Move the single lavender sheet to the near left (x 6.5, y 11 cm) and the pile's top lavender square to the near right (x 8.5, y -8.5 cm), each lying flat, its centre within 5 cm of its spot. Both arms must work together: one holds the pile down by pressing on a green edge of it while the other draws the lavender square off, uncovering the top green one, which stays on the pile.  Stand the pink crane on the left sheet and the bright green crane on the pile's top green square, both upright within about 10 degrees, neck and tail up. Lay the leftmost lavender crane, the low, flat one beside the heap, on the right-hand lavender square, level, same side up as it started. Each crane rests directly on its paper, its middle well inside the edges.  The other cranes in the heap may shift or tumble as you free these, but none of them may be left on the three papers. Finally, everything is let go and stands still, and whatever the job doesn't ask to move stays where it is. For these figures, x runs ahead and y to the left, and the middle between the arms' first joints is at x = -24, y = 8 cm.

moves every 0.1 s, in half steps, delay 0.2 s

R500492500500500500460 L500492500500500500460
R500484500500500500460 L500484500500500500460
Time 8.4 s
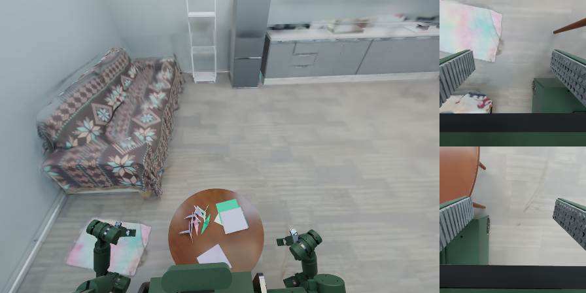C546 R591788346499596527600499508087e601773300 L372787355497596527600501507086e371769300

R498490501500500500460 L501490502500500500460
R498498501500500500460e517496503 L501498502500500500460
R500500500500500500464e520498499 L502500499500500500463
R503500501500500500477 L502500499500500500477
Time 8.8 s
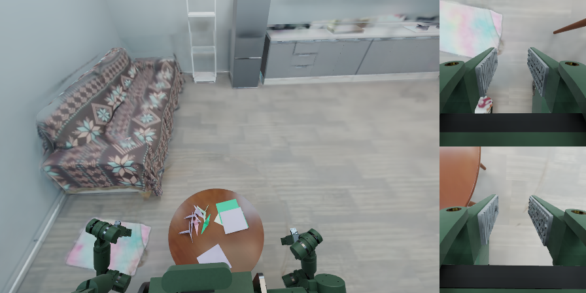C546 R591786346499596527600499507030e600773303 L372785355497596527600501507031e371768302

R500500500 L500500500500500500495
hold
hold
hold
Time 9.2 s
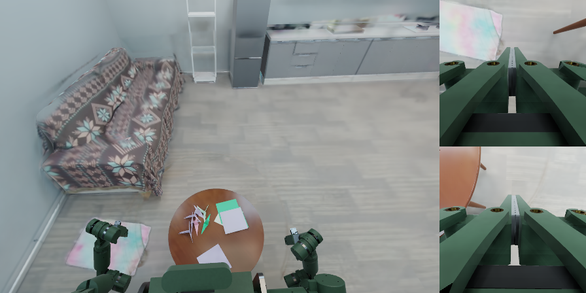C546 R591786346499596527600499507000e602772303 L372785355497596527600501507000e371768302

L512504505500506500500e503502496
L545518518502526499500e509508491
L592536528504550498500e515516481
L639552529503570496500e521520474
L681564520505584493500e527524469
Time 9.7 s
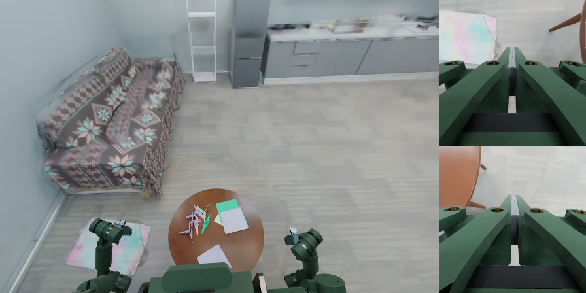C546 R591786346499596527600499507000e602772303 L379787359502596528600501492000e373769300

L717568498510592488500e533528459
L741566464512594483500e536528456
L748556434513592476500e536524456
L740538408514586473500e536522456
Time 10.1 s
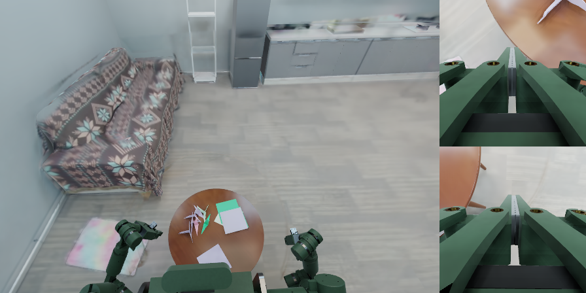C546 R591786346499596527600499507000e602772303 L422800361527593526574498432000e378774293

L718522395514574471500e533518459
L680508396513558471500e528514462
L630498411509542478500e523510473
L575496445505524487500e513504487
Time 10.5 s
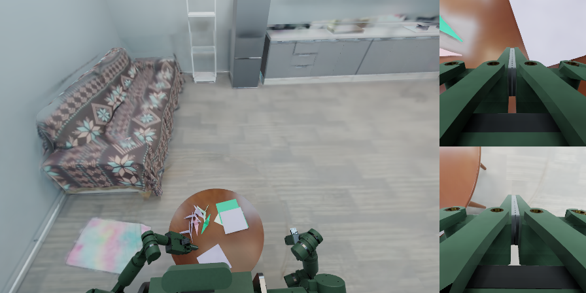C546 R591786346499596527600499507000e602772303 L472807342557582510521498402000e385778284

L526500480501508497500e507502496
L503500496
hold
hold
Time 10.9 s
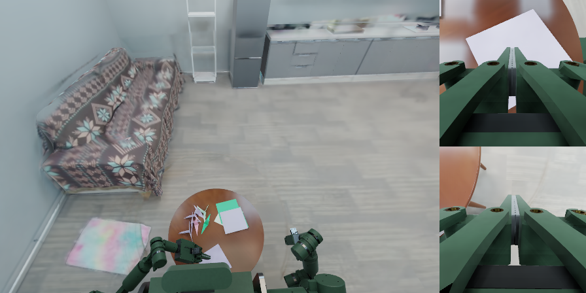C546 R591786346499596527600499507000e602772303 L485807332564577503506500400000e388780281

hold
L503510501
L507520501
L507522501
L506522499
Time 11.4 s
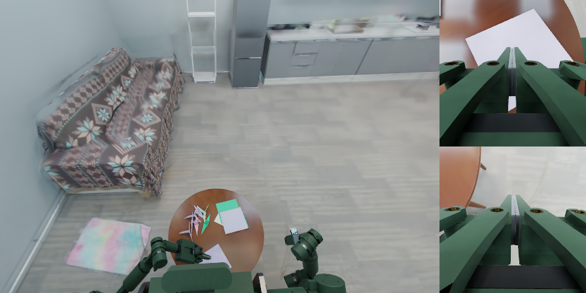C546 R591786346499596527600499507000e602772303 L486808332564577504506500400000e389780281

L506524499e514506478
L508524498e517506476
L504516500
L496510502
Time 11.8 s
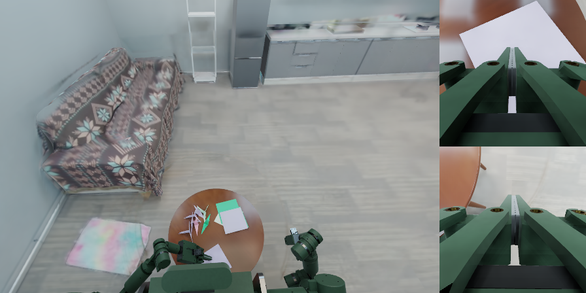C546 R591786346499596527600499507000e602772303 L487813333564577504506500400000e390780278

L494510501
L492510502
L486504507
L478502511e497502495
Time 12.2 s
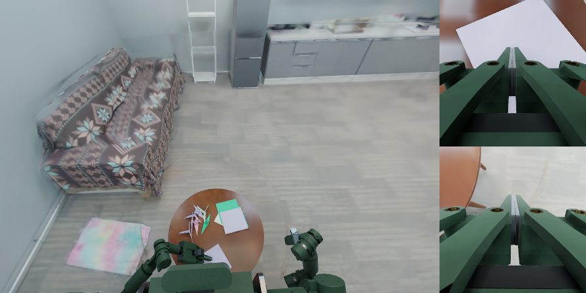C546 R591786346499596527600499507000e602772303 L487815333564577504506500400000e390781277

L474502511e495502494
L478502509
L476502510
L474502511
